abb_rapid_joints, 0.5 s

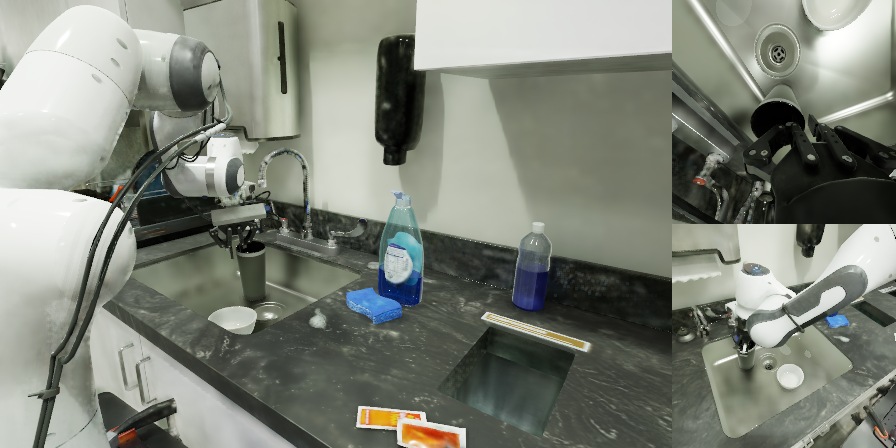R joints 25 43 8 -92 -7 146 -21, 627 402 3, 14 13 -98, -82 57 -5, 25. Camera -107 -454 405, 79 54 -28, 56 -83 -1
MoveAbsJ [25.1,42.8,8.4,-91.7,-6.5,145.6,-20.5], vmax, fine, tool0;
g_MoveTo 25.4;

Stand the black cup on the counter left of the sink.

MoveAbsJ [25.4,42.5,8.1,-91.8,-7.3,145.9,-20.2], vmax, fine, tool0;
g_MoveTo 0.3;
